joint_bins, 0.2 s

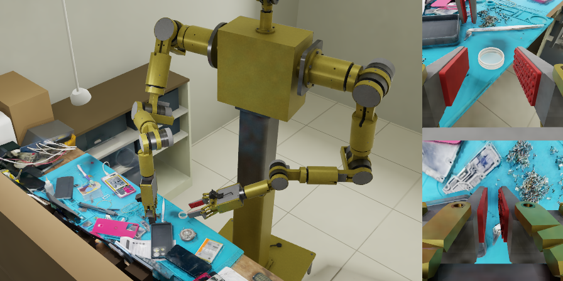R joints -56 98 -142 73 23 -100 -65, 479 -182 22, -1 1 -100, -88 -47 1, 10. L joints -78 -89 151 -96 8 25 2, 374 -76 37, 43 -79 -43, -88 -47 0, 44. Torso joints 375. Base. Camera 1493 699 1283, -70 -43 -56, -53 85 0

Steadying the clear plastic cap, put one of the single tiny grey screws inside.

129 126 124 128 132 131 131 37 128 128 128 128 128 128 128 141 128 128 128 128
